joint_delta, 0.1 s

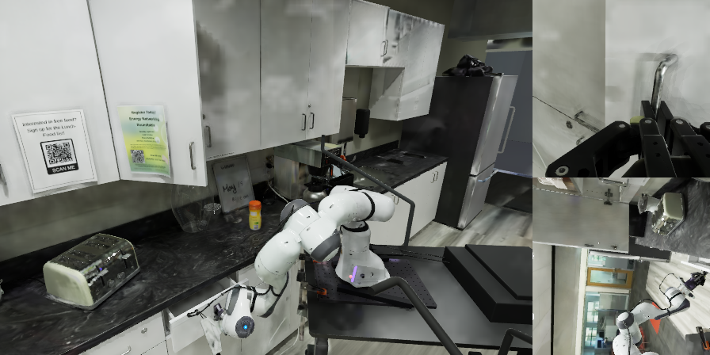R joints 56 75 -32 -99 -52 151 -129, 584 97 -125, 47 -66 -59, 44 -40 80, 9. Camera 302 1081 883, 6 -94 -33, -100 -7 0

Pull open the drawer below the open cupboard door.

R551468525455512485534491
